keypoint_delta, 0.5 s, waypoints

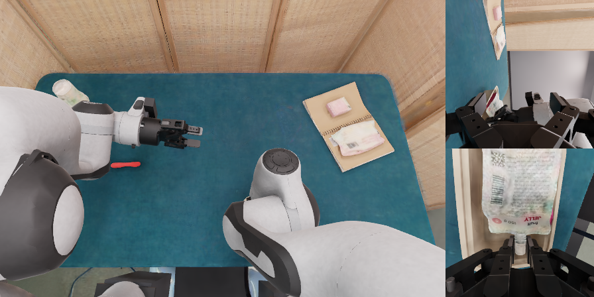R 113 792 84, 0 97 -22, 24 -22 -95, 14. L -62 668 287, 99 14 -9, 14 -99 -1, 85. Camera 864, 1 93 36, 100 -1 0

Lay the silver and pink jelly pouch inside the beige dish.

R494535510500496483493502511 L500500500
